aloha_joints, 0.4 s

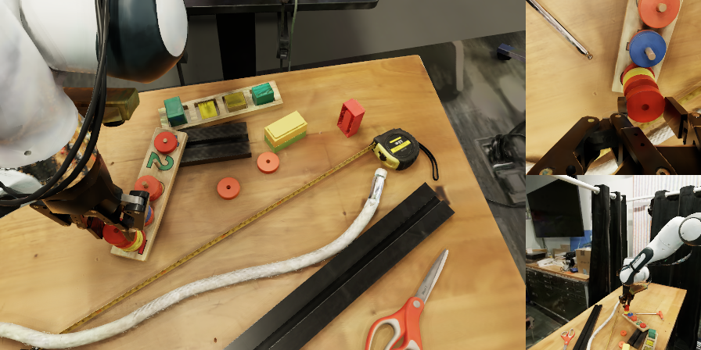R joints -16 43 7 -98 -1 145 -5, 685 -103 81, 8 5 -100, 8 100 5, 35. Camera 869 92 601, -46 0 -89, 0 100 0
[-0.272, 0.742, 0.120, -1.705, -0.025, 2.525, -0.089, 0.44]

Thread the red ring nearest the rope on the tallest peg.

[-0.262, 0.795, 0.111, -1.637, -0.029, 2.501, -0.087, 0.01]
